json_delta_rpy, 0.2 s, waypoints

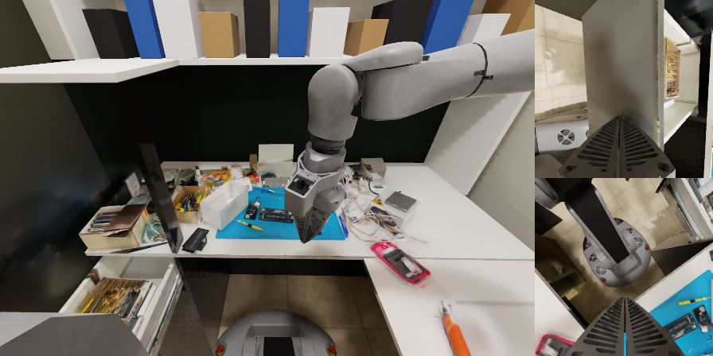R 124 -59 434, 5 5 -100, 60 80 7, 0. L -112 440 143, 71 -3 -71, 71 -3 71, 0. Base. Camera -231 26 831, 84 1 -54, 1 -100 -1

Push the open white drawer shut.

{"right": {"position": {"x": 0.1, "y": 0.1, "z": 0.1}}, "base": {"forward": 10.2, "left": 0.3, "turn_left": 0.1}}
